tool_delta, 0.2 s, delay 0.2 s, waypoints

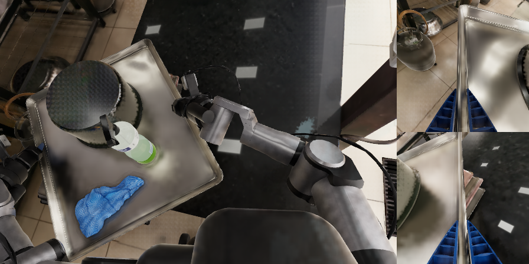R -169 764 392, -53 63 57, 85 33 41, 14. L -713 768 238, -18 66 73, 87 -24 43, 16. Camera 906, -13 94 33, 99 14 0

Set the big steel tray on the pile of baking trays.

R496498502500500500486 L496497501500499499484
